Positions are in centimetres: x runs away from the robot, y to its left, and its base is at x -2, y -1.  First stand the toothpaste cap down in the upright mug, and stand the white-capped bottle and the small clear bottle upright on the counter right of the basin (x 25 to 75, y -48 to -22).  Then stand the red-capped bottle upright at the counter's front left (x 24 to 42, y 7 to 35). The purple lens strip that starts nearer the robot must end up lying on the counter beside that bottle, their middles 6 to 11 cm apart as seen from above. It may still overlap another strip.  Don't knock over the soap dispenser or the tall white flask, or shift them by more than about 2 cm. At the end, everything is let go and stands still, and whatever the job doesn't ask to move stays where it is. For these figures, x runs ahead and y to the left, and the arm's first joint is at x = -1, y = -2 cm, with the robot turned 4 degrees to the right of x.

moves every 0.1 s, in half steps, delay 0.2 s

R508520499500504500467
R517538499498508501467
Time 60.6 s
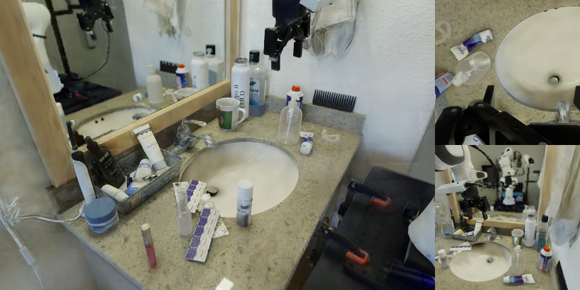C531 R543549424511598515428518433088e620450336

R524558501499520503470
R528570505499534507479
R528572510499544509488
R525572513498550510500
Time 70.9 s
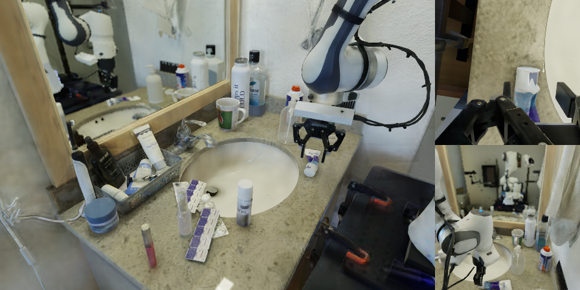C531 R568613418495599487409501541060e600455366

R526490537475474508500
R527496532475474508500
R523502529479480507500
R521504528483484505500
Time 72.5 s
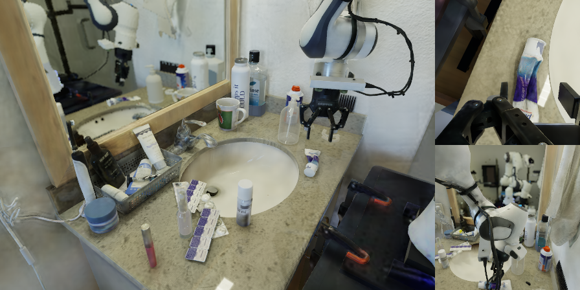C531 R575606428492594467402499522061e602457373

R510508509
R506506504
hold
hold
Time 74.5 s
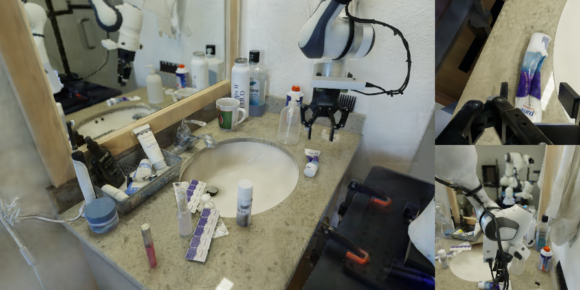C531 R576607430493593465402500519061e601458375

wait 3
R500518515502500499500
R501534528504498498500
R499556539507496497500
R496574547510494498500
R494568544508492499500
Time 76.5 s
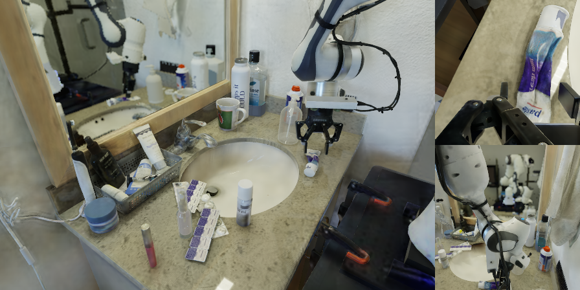C531 R576622433497595468401502516061e595465386

R494526522
R492522523
R493522520
R493522520
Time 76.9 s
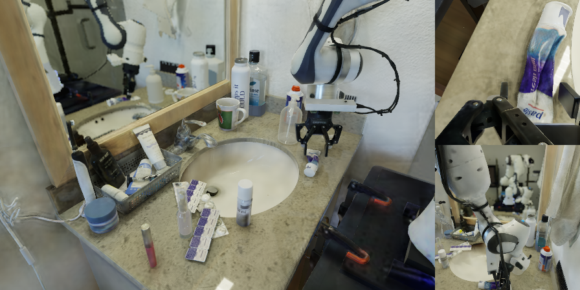C531 R577624434497595468401502516061e595467387

R495520515
R498516512
R498510505
R497502503
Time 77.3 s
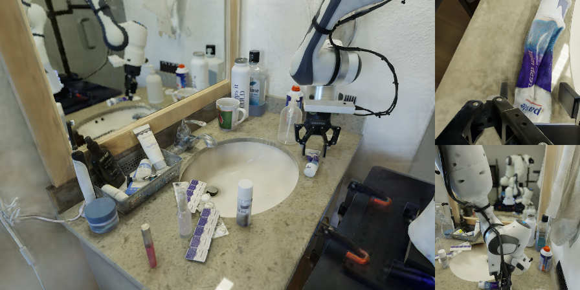C531 R576626436495595469401500516061e594468389

hold
R499494498
R501494497
R501494497
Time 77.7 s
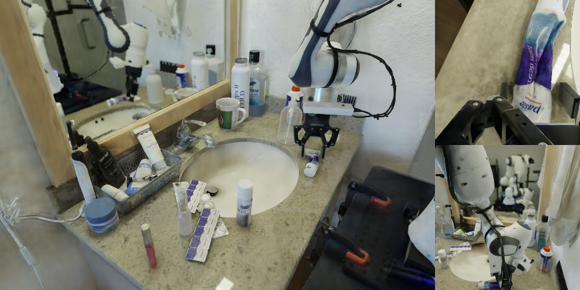C531 R576627437495595470401500516061e594469390

R501494497
R501494497
R501494497
R501494497
R501494497
R501496497
R502496495
R502498495
R502498495
R502500495
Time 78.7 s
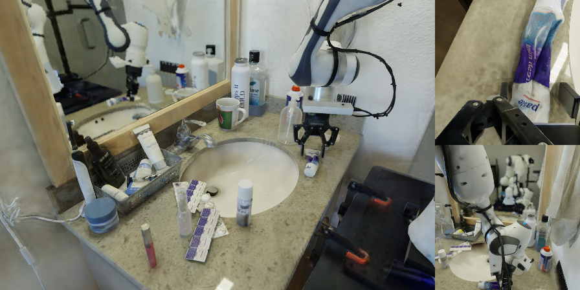C531 R575627437494595470401499516060e594469390

R502500495
hold
hold
hold
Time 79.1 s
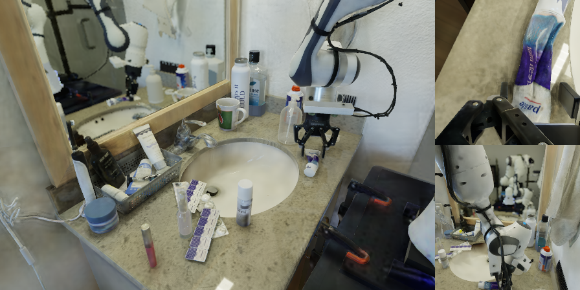C531 R576627436495595470401500516060e594469390

hold
hold
R501500502500500500460
R501500502500500500460
R501500502500500500460
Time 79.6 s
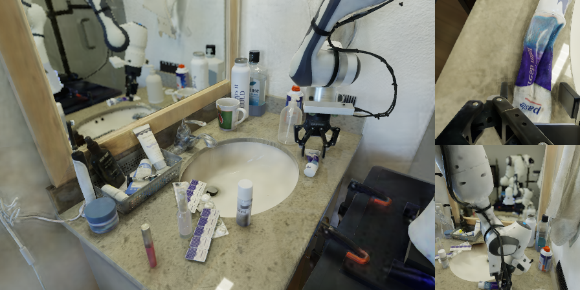C531 R576627436495595470401500516058e594468389

R501500502500500500460
R500500500500500500461
R500500500499500498465
R500500500499500498465
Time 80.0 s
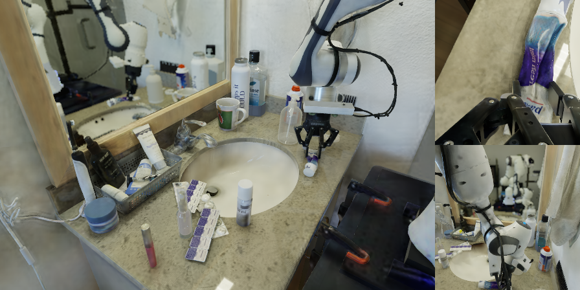C531 R576626436494595470401499516036e594468389

R500500500499500498465
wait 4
R500488500
R500476500
R495458498
R490442496
R491452495
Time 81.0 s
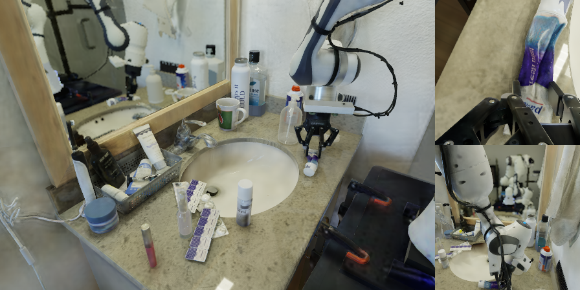C531 R576625436495595469401500517036e594467388

R495466493
R501484491
R505494491
R505498491
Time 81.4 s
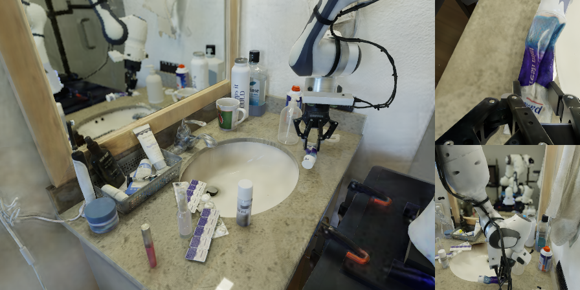C531 R574619436494595470401499517036e595465385

R504498494
R501496497
R500496500
hold
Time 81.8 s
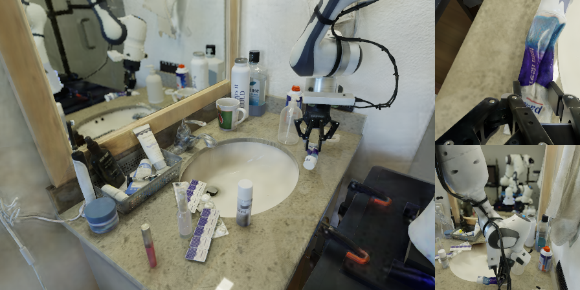C531 R574619435495595469401500516035e596464384

hold
hold
hold
hold
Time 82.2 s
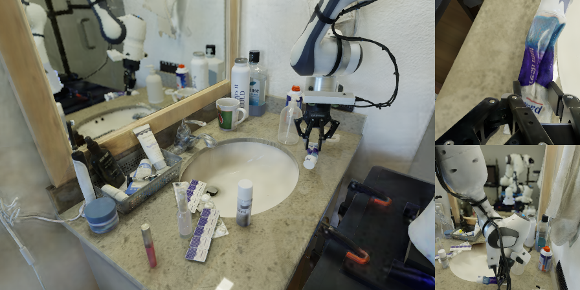C531 R574619435495595470401500516035e596463382

R484476494503500501490
R469450487506498500490
R446422486517496499490
R429402486525494498490
R424402495534494499490
R427412507540492498490
R430428520545492499473
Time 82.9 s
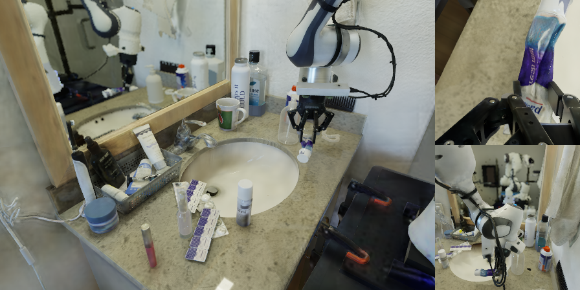C531 R565607434498598478401501513027e598459374

R434440530547492498483
R435450540547492498489
R431454546545492499500
R500500500500500500500
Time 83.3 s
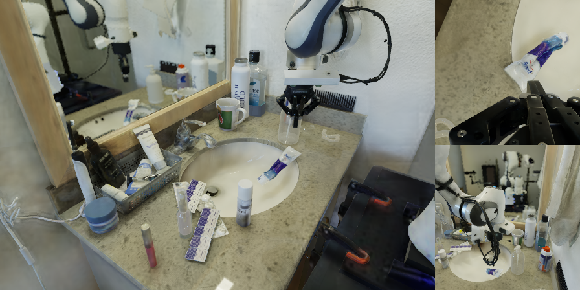C531 R556596438502600501400502509000e601454363

R500500500500500500500
R507506501
R499500507
R497500508
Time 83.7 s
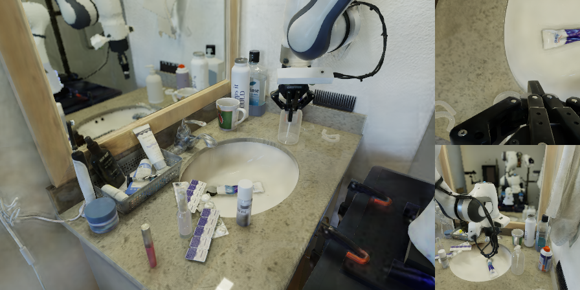C531 R554594439504600506400503509000e601453361

R497500508
R480510500501502502540
R462518492499506503540
R446526484498522505540
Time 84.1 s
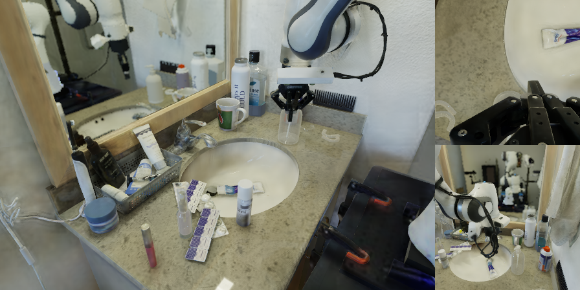C531 R554594439504600506400503509002e601453361

R433536480497534508540
R430544482496544510540
R427550487495550513537
R430554493493554514528
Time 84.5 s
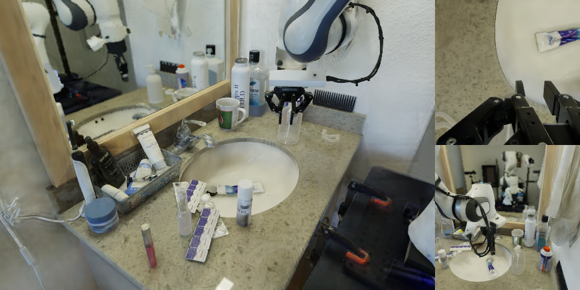C531 R548596435503600505403502522037e599454362

R431558496493554514520
R435560499493556514512
R435564499495556513500
R436566503494556511500
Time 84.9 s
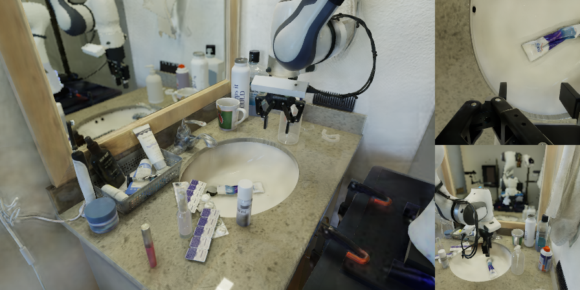C531 R541601432498600502412498547066e595456365

R437568505494556511500
R439570510493556514500
R443572513493556514500
R450576521495556513500
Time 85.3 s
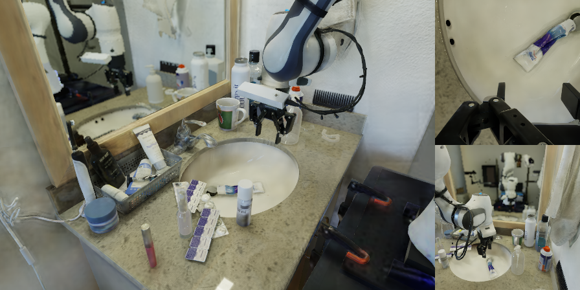C531 R534608431494600500428496570066e589459370

R452578526494556511500
R459578530494556511500
R462574533494552511500
R470562532496542510500
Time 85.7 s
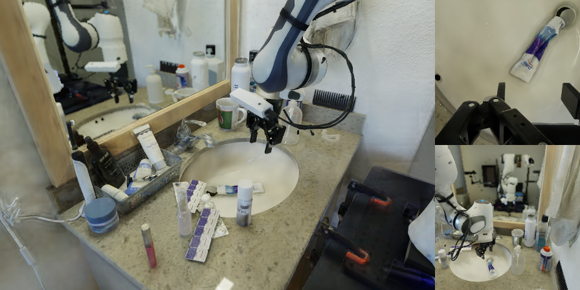C531 R530616432489599499450495587066e583464375

R475556532497532508500
R477548529499524507500
R478544526499518507500
R480542524499516507500
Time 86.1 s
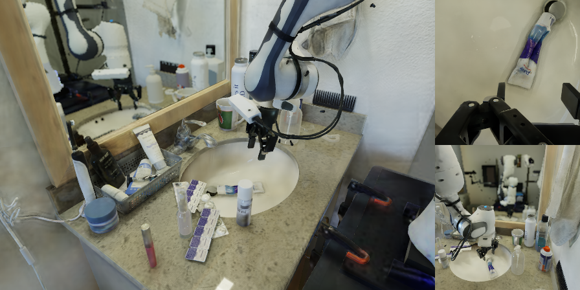C531 R528623435486599499465496594066e579468380

R482540520499514507500
R482538520499514507500
R482538520500514504500
R484536520500512504500
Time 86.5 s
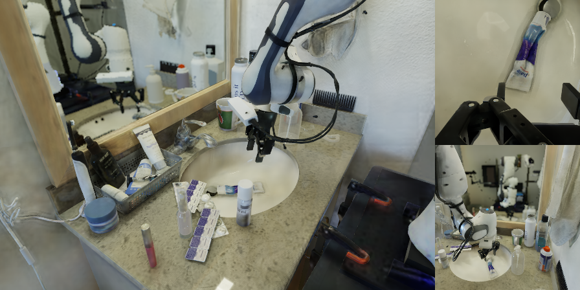C531 R527626436485599499470496595066e578471383

R485530515500510504500
R486526514500508504500
R488522512500508504500
R488520512500508504500
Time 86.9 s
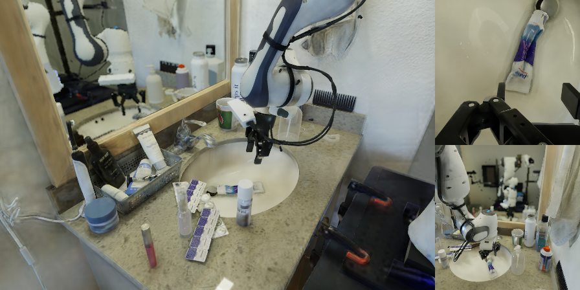C531 R526628437485599499472496596066e577472384

R487520510500508504500
R487520510500506504500
R490518508
R494514507
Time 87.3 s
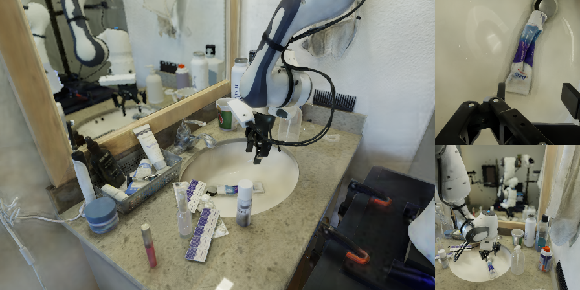C531 R526628438484599500474496597066e577473385

R498508505
hold
hold
R500494500
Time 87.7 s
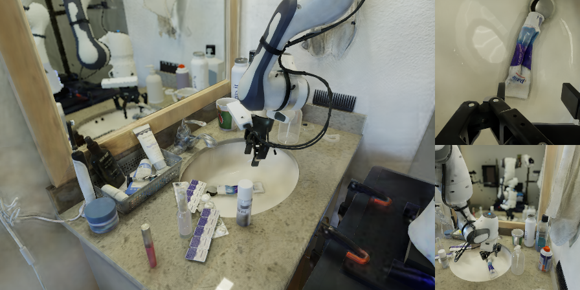C531 R525631439483599500476496597066e576475387

R502494499
R502496499
R503496497
R503496497
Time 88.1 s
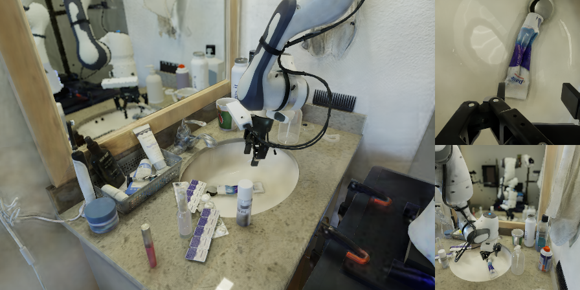C531 R525631439483598500475496597066e576475387

R503496497
R503496497
R503496497
R503496497
R503496497
R503496497
R503496497
R503498497
R503498497
hold
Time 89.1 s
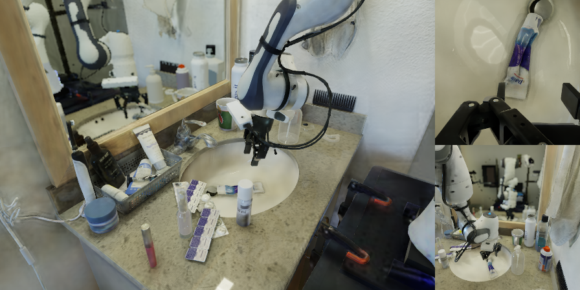C531 R525630439482598500475496597066e576475387

hold
hold
hold
hold
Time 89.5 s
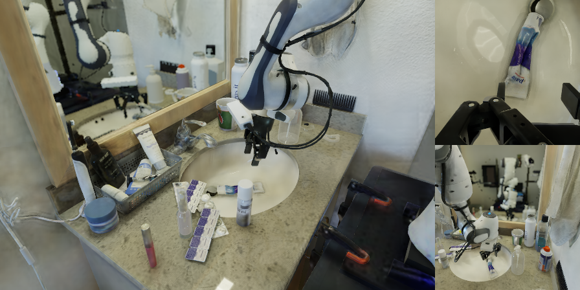C531 R525630439483598500475496597066e576476388

R496526502
R495552504
R493578505498502501500
R489600509
R486612514499504503500
R485616517
R484592518
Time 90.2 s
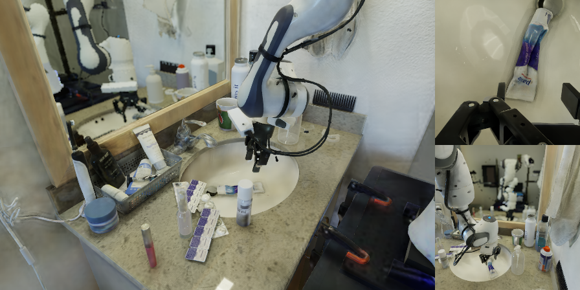C531 R526639437483599498475498597066e574480391

R482582518
R481572517
R480566515
R482562514
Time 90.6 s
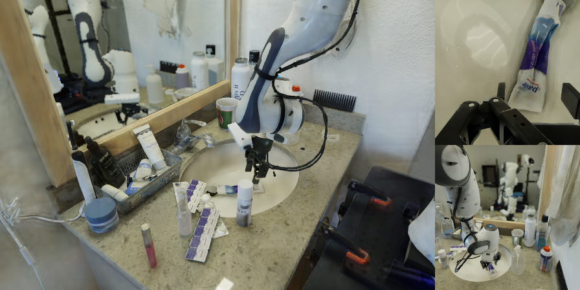C531 R526649437483599497476498597066e572489397

R482556514
R482550514
R485546515
R485542515
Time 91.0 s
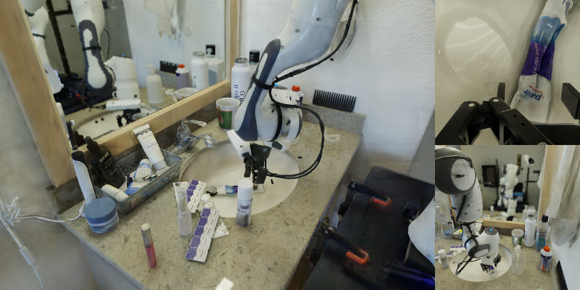C531 R525654437483599497476499597066e571493399

R486542512
R486542512
R488536512
R488532512
